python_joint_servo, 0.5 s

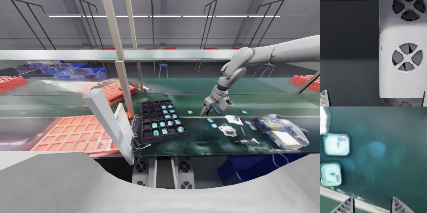R joints 29 -58 -127 -92 -63 63 15, 265 -312 90, 14 5 -99, -37 93 0, 46. L joints 151 1 -9 -121 -1 33 -8, -176 288 -242, 37 0 -93, 0 -100 0, 118. Base. Camera -229 24 564, 78 0 -63, 0 -100 0
right.servo_j([0.498, -1.010, -2.210, -1.610, -1.101, 1.108, 0.257])
right.gripper.move(0.046)
left.servo_j([2.634, 0.016, -0.150, -2.113, -0.012, 0.574, -0.144])
left.gripper.move(0.118)
base.move(0.000, 0.000, 0.000)

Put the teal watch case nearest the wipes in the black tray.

right.servo_j([0.511, -1.012, -2.282, -1.522, -1.365, 1.090, -0.040])
right.gripper.move(0.048)
